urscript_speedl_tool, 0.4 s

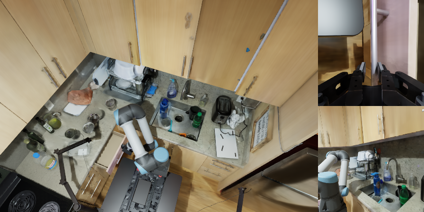R -341 1793 630, -47 88 0, -83 -44 34, 23. Camera 1876, 0 84 54, 100 0 0

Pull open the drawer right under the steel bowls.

speedl(in_tool([-0.001, 0.002, 0.002, 0.00, 0.00, 0.00]), a=5)
rq_move(186)
